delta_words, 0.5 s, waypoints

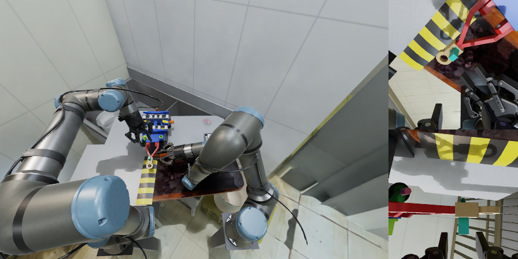R -192 786 442, -93 36 0, 5 13 -99, 36. L -238 661 454, 28 90 -33, 67 6 74, 48. Camera 951, 2 77 63, 100 -2 0

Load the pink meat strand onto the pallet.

R right 101 down 5 away 117 tipnear 17 cw 21 tipright 14 open 40 L right 0 tipaway 0 open 1
